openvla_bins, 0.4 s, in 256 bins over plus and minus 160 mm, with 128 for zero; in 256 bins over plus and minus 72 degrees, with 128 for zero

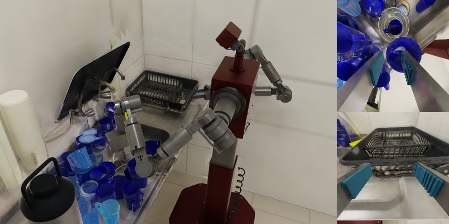R 194 -121 1926, -86 12 49, 37 -52 77, 74. L -181 192 1296, 4 71 70, 87 -37 33, 31. Camera 1207, 0 -83 -56

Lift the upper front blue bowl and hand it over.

128 128 128 128 128 128 255 136 131 121 139 172 164 105
